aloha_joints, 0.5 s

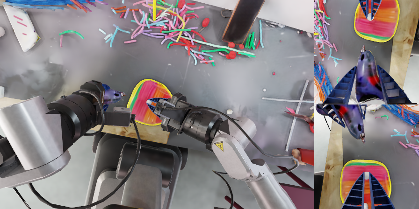R joints -13 -31 40 -99 118 -47 37, 269 25 71, 13 74 -66, 98 -20 -3, 10. L joints -11 54 -37 -136 -148 -82 -61, 260 169 131, 25 -16 -96, -97 -6 -24, 51. Camera 297 63 699, -5 -9 -99, 21 -97 8
[-0.185, 0.937, -0.645, -2.379, -2.575, -1.440, -1.069, 0.50, -0.224, -0.538, 0.691, -1.729, 2.061, -0.824, 0.644, 0.10]

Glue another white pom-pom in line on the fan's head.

[-0.185, 0.937, -0.645, -2.379, -2.575, -1.440, -1.069, 0.09, -0.191, -0.510, 0.709, -1.868, 2.461, -1.030, 1.021, 0.05]
